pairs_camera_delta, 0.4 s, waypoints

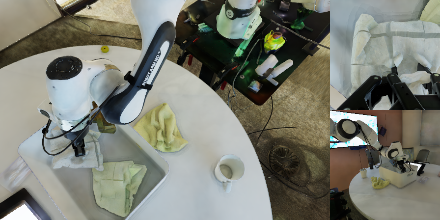R -279 128 690, -21 62 75, 37 76 -53, 37. Camera 773, 0 -45 -89

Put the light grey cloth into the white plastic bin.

position x=-1 y=+0 z=+3 rotation rx=+0.2 ry=-0.1 rz=-0.2 grip=-37
